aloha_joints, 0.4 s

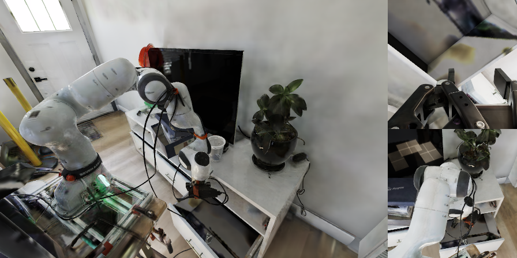R joints -40 66 -2 -110 70 164 -142, 321 -309 410, 11 21 -97, -53 84 12, 54. Camera -178 -633 1227, 72 44 -53, 48 -88 -8
[-0.707, 1.144, -0.027, -1.912, 1.229, 2.855, -2.479, 0.62]

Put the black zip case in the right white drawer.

[-0.358, 0.794, -0.130, -2.224, 1.026, 2.896, -2.295, 0.62]
